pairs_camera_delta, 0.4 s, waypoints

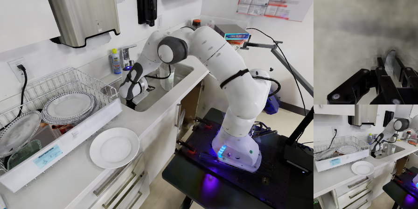R -178 48 1207, -2 77 64, -56 52 -65, 23. Camera 686, 0 -77 -64

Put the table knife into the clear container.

position x=-6 y=-4 z=-2 rotation rx=-0.2 ry=-0.4 rz=+0.5 grip=-23
